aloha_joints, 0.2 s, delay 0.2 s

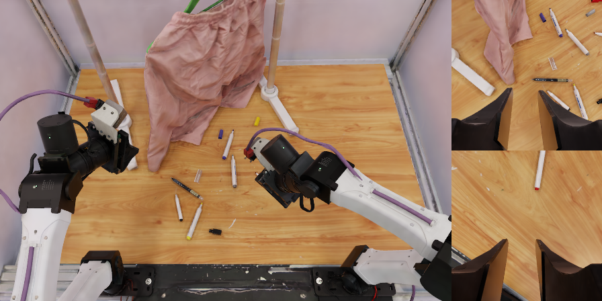R joints 48 70 58 -50 7 -5, 193 -124 148, 39 27 -88, 75 -65 13, 33. L joints 1 48 59 -42 29 18, 252 234 277, 75 -48 -46, -55 -84 -3, 30. Camera -171 -9 979, 50 3 -86, 0 -100 -3
[0.015, 0.841, 1.023, -0.729, 0.502, 0.318, 0.35, 0.837, 1.223, 1.006, -0.869, 0.122, -0.079, 0.38]

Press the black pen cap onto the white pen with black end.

[-0.035, 0.926, 1.138, -0.889, 0.446, 0.547, 0.34, 1.013, 1.428, 1.119, -0.904, 0.150, -0.001, 0.37]
